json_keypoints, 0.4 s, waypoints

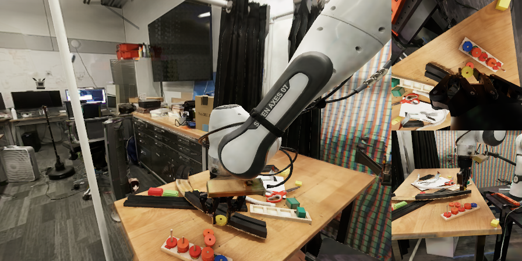R 433 63 106, 3 0 -100, 64 76 2, 35. Camera 134 462 512, 68 -68 -25, -71 -70 -2
{"arm": {"points": [429.7, 63.3, 225.6, 415.0, 42.2, 105.2, 450.7, 84.6, 106.2]}}

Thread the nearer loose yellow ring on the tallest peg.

{"arm": {"points": [472.5, 98.3, 223.4, 469.0, 89.2, 103.4, 475.2, 108.3, 103.4]}}
